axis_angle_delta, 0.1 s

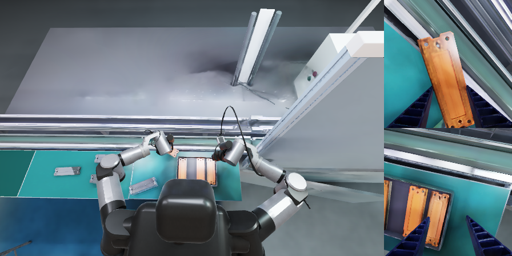R 379 -188 136, 25 19 -95, 25 -96 -12, 61. L 455 152 64, 26 10 -96, 72 -68 12, 56. Camera 59 -49 1222, 43 3 -90, 2 -100 -2

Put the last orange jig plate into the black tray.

right position: 1.7 -2.1 2.0; rotation: 0.57 -0.77 -0.30 0.7; gripper: 6.0
left position: -1.5 -2.0 0.3; rotation: -0.08 0.00 -1.00 6.5; gripper: 1.5
